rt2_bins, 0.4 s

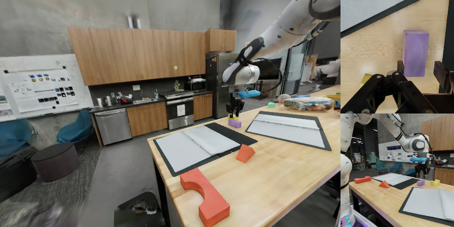R 546 -264 73, 0 2 -100, 24 97 2, 45. Camera 152 499 369, 81 -51 -30, -56 -82 -10

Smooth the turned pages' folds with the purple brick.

0 127 128 128 128 128 128 119
